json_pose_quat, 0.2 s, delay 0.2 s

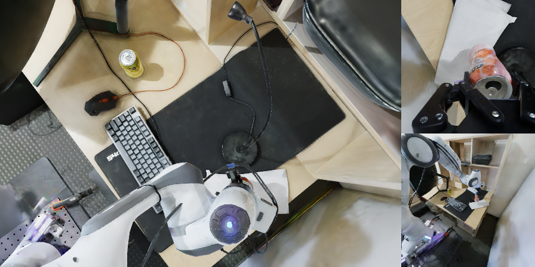R 667 -181 150, 20 -6 -98, 31 95 1, 65. Camera 621 -42 989, 6 8 -100, 80 -60 0
{"arm": {"position": [0.667, -0.181, 0.150], "rotation": [0.106, 0.157, 0.982, -0.012], "gripper": 0.065}}

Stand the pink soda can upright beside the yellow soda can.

{"arm": {"position": [0.656, -0.181, 0.156], "rotation": [0.093, 0.156, 0.983, -0.017]}}
